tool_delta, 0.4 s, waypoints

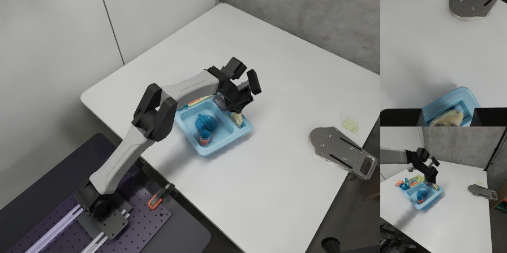R 193 732 548, 66 75 7, 7 4 -100, 15. Camera 897, 0 84 54, 100 0 0

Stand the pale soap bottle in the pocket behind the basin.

R497501501500500500495
